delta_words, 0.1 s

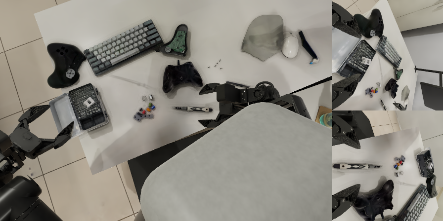R 114 788 140, -64 77 3, 5 0 100, 92. L -332 708 110, 48 49 73, 84 -1 -54, 92. Camera 833, 0 99 16, 100 0 0

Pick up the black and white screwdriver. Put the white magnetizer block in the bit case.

R right 0 tipaway 0 L right 43 down 24 away 32 cw 12
